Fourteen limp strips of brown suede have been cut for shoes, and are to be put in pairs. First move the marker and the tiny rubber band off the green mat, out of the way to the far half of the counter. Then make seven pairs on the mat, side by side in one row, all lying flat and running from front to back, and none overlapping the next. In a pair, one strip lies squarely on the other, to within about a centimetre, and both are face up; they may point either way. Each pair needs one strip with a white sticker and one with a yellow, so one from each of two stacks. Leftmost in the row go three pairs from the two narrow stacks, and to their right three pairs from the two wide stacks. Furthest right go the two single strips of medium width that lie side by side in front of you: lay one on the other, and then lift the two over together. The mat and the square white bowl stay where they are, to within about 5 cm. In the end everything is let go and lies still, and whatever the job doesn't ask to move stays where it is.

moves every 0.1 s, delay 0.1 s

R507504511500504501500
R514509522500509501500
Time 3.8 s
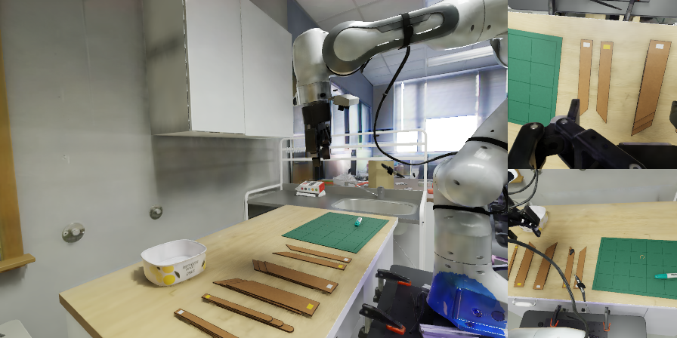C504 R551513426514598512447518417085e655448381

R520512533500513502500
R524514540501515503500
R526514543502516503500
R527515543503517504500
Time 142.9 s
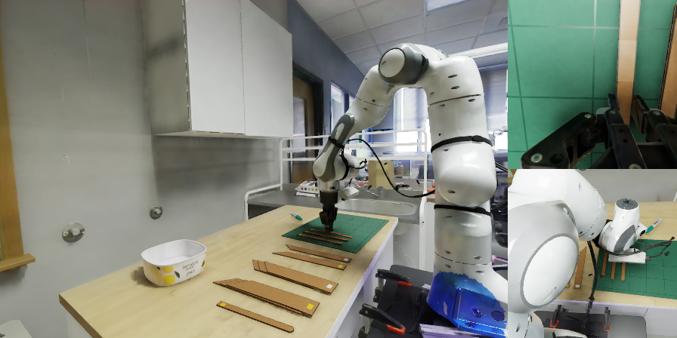C504 R578588505501600501436501424016e615446425

hold
hold
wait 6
R501499499500501500523
R501499499500501500523
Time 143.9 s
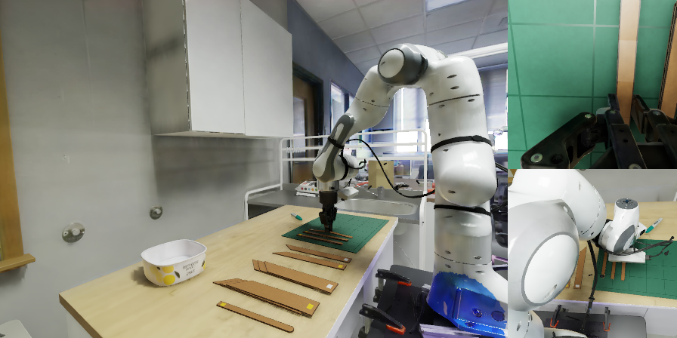C504 R578588505501600501436501423016e614446425

R501499499500501500523
R501499499500501500515
R501499499500501500506
hold
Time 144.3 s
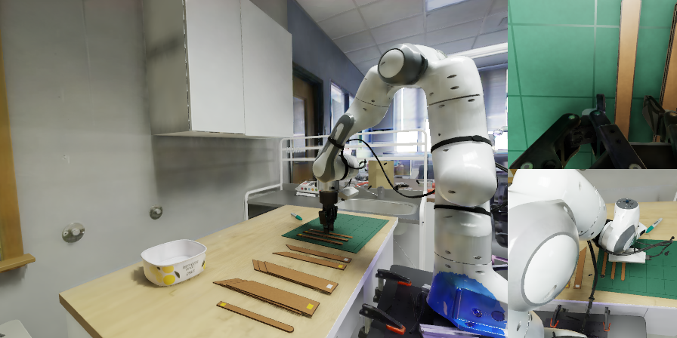C504 R578588505501600501436501424039e614446425

hold
hold
hold
hold
hold
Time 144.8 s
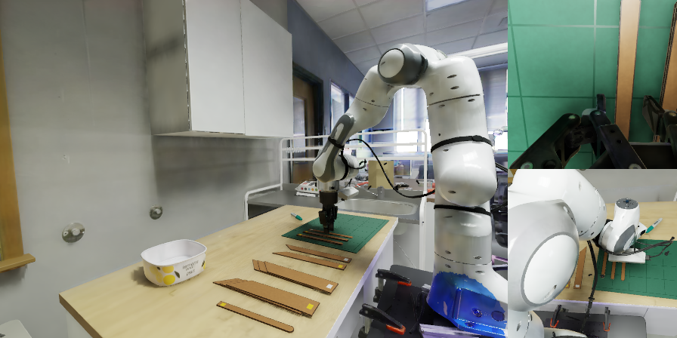C504 R578588505501600501435501424039e615446425

hold
R500486497
R500473497
R495465488
R489461480
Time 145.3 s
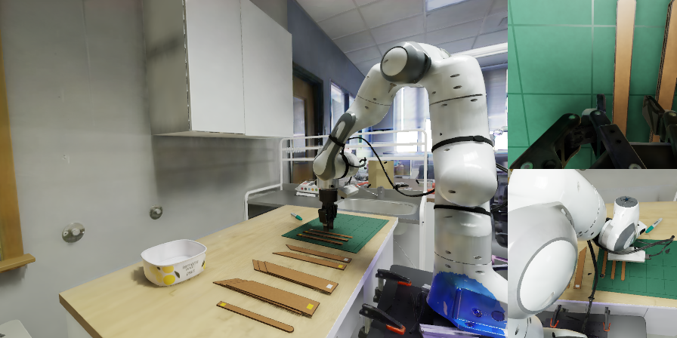C504 R578585504501600501435501424039e617445423

R483469470
R479479461
R477489456
R477496455500498499500
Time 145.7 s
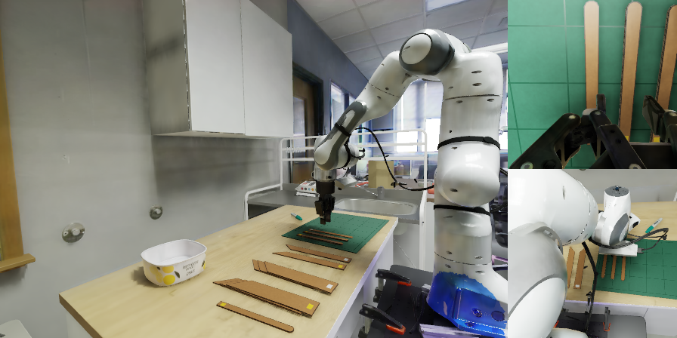C504 R572576497500600500434500424039e624443417

R478498456
R478499458500497499500
R478499459
R478499460501497499500
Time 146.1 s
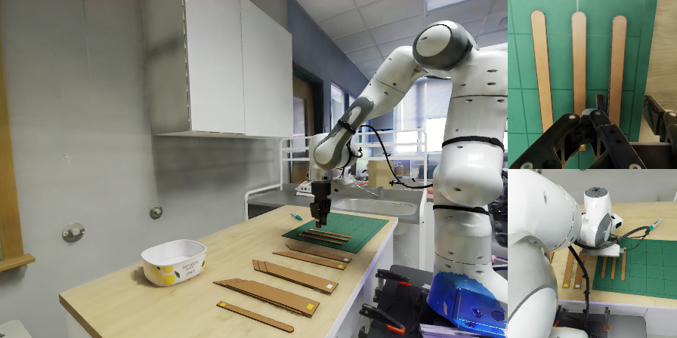C504 R564576484500600500436499423039e628442412

R477499460501497499500
R477499459501497499500
R477499460501497499500
R477499460
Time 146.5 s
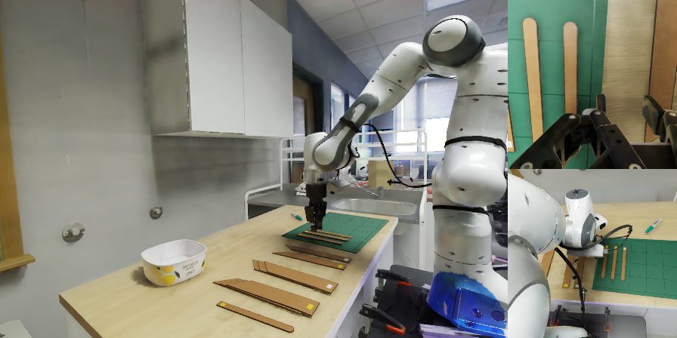C504 R556576471500600499438499422039e629441410

R476499460501498499500
R476499461501498500500
R475500460
R475500459501498500500
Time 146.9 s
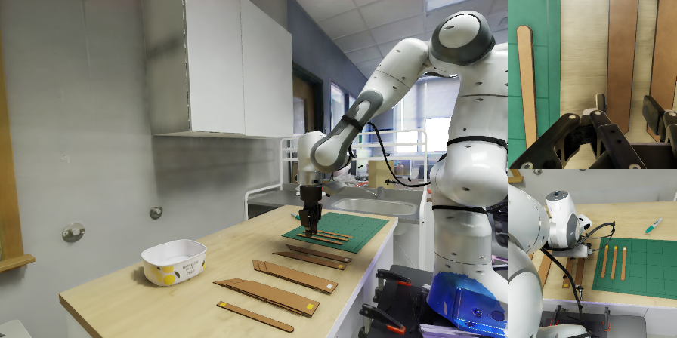C504 R549575459501600500440501420039e629441407

R474500459
R473500459500498500500
R473501459
R472501460499498500500
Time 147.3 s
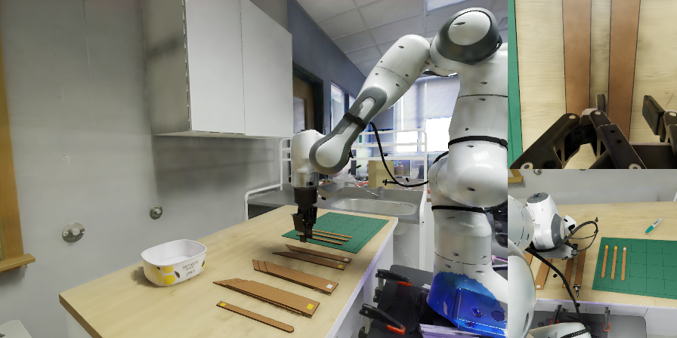C504 R542575447501600501441501419039e628441406

R471501460
R469501460500498500500
R468502461
R466503460499498499500
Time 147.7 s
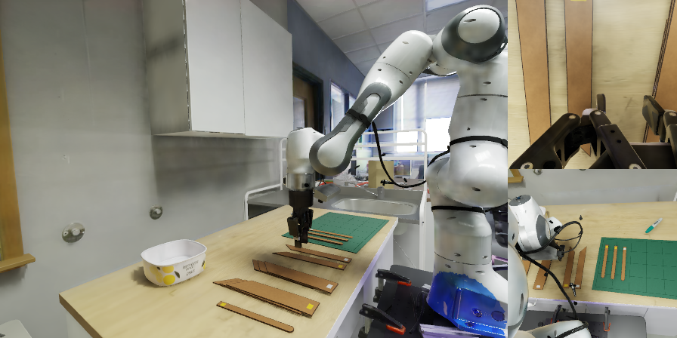C504 R535574434500600501443501418039e627441404

R465505460499498499500
R464506460
R464507460499498498500
R464507459499498498500
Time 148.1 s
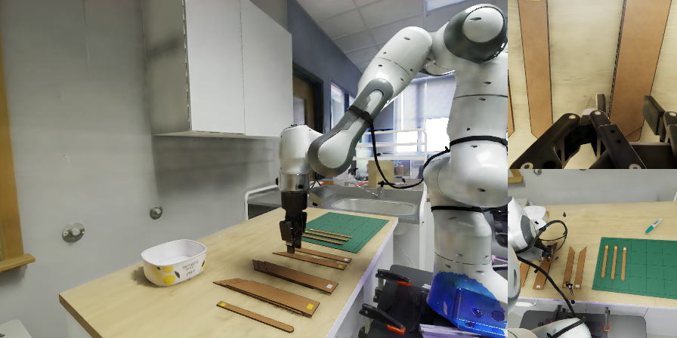C504 R527574422499600502445501416039e624441403

R465507459498498498500
R465507458498498498500
R465507457498499498500
R465507457498499497500
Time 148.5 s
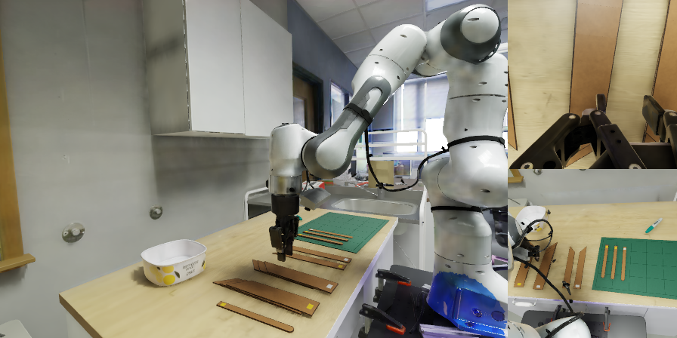C504 R519573411498600502447501415039e618442402

R465508456499499497500
R465508456499500497500
R465508457499500497500
R465510457499500497500
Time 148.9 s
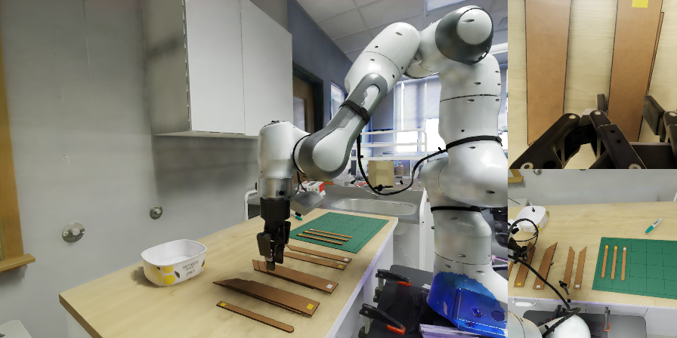C504 R511573398498600501447500415039e612443401

R465512458500500497500
R467514461500499497500
R470520466500499497500
R473525471500499497500
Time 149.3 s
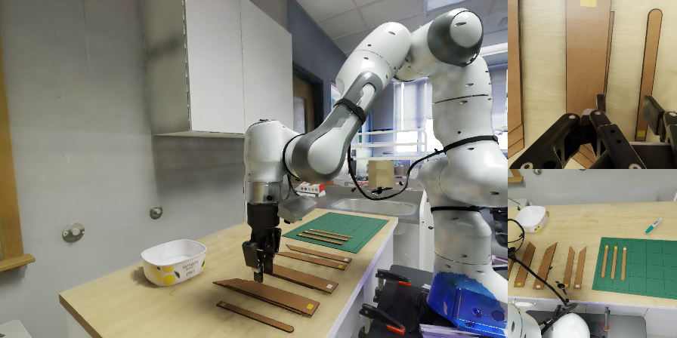C504 R504574386498600501447499415039e605445400

R480523481500500497500
R483526487
R485527490
R486524492
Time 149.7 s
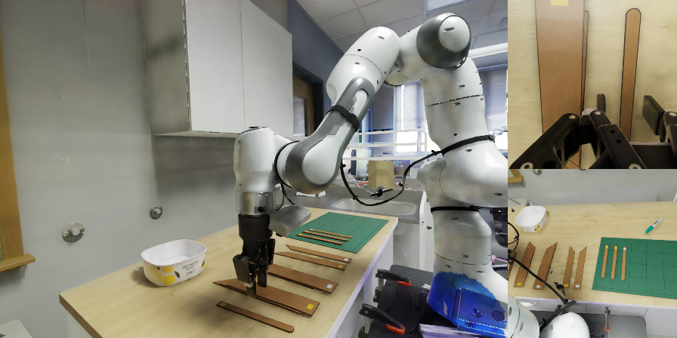C504 R500579381500600501447500415039e598448400

R487524493
R488523494
R489522495
R490518496
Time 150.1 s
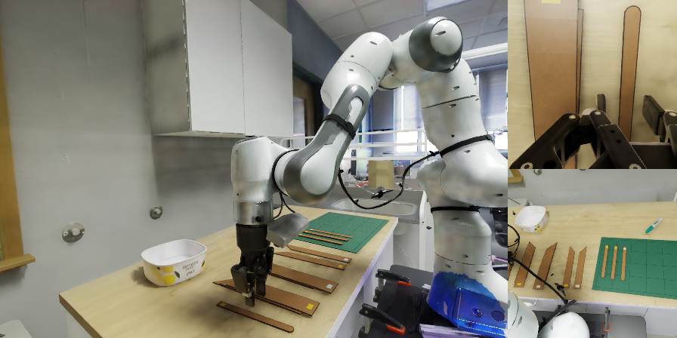C504 R500583380500600501447501415039e594449400

R490517496
R490517496
R490517497
R490517497
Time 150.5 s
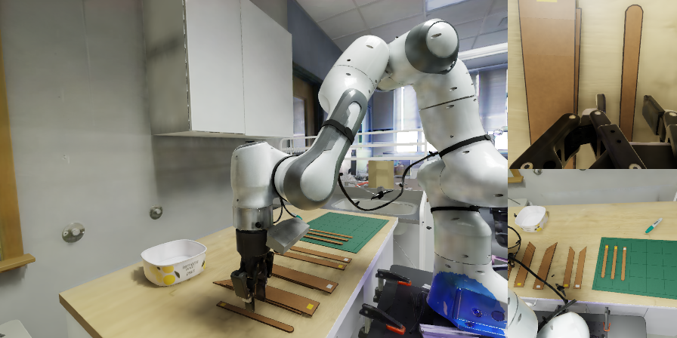C504 R499586380501600501447501415039e592450400

R490516497
R490514497
R490512497
R491510497
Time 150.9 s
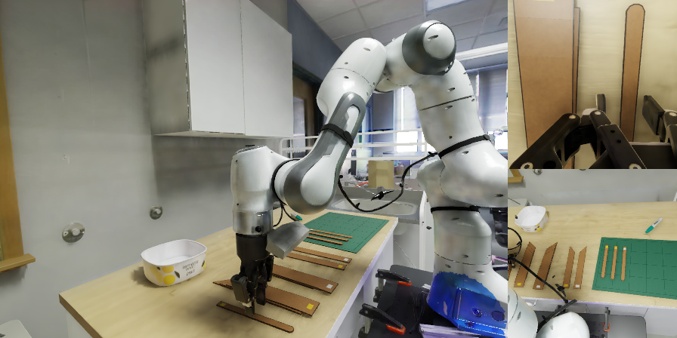C504 R499588380501600501447501415039e591451400

R491509498
R492509498
R494507498
R496504499
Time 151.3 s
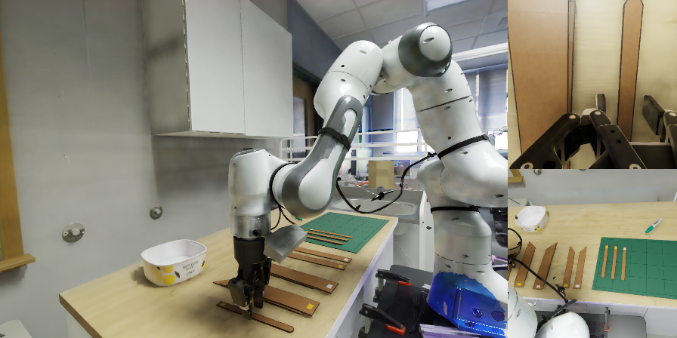C504 R498590379500600501447501415039e589452400

hold
hold
R502497500
R503498500
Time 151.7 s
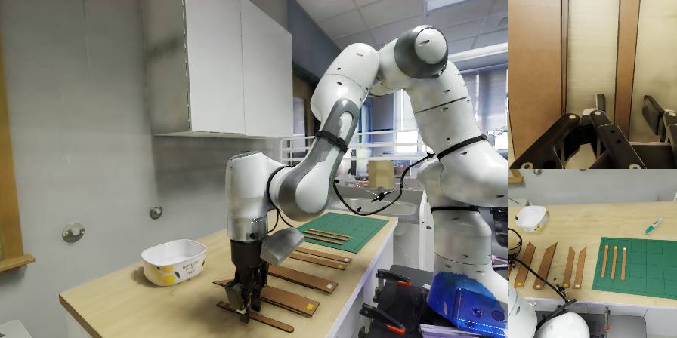C504 R496591379500600500448500415039e587453400

R503498500
R503498500
R503498500
R503498500
R503498500
R503498501
R503498501
R503498501
R503498501
R503499501
R502499501
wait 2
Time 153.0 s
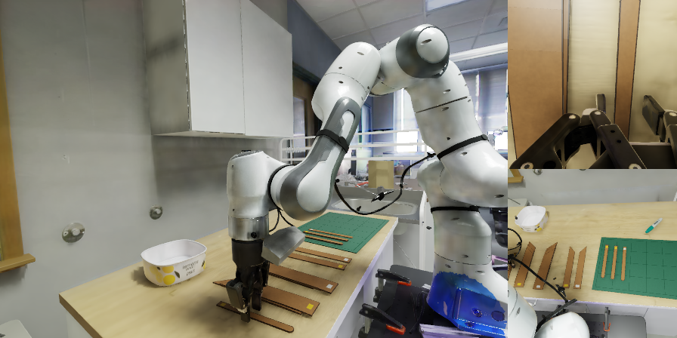C504 R497590379500600501448501415039e588453400

hold
hold
R500501500500500500461
R500501500500500500461
R500500501500500500464
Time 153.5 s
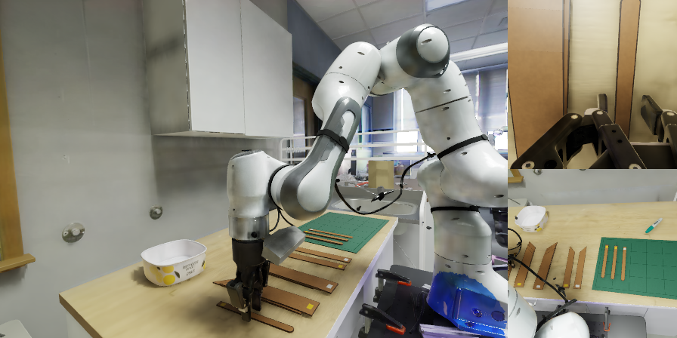C504 R497590379500600501448501415031e588453400

R500500500500500500473
R500500500500500500483
R500500500500500500484
R500500500500500500484
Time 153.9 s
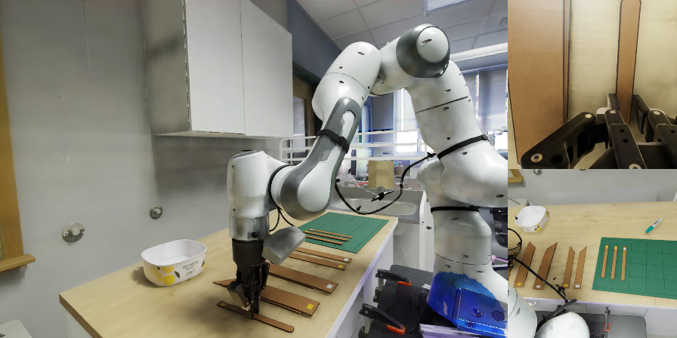C504 R497590379500600501448501415016e588452400

R500500500500500500484
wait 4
R500489501
R500477501
R501466502
R502458503
R507458508
